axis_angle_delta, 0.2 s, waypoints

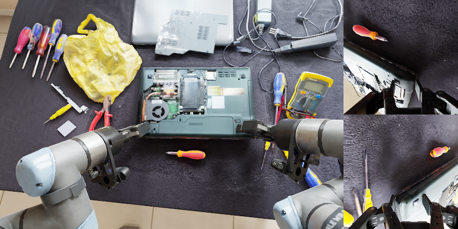R 432 -125 38, 21 55 -81, 9 81 57, 60. L 415 174 42, 50 -41 -76, -14 83 -54, 45. Camera 257 38 702, 30 7 -95, 10 -99 -4

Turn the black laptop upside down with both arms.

right position: -0.2 0.2 -0.4; rotation: 0.38 -0.79 0.47 1.0; gripper: 2.2
left position: -0.2 -0.3 -0.4; rotation: -0.27 -0.62 -0.74 0.9; gripper: 0.5
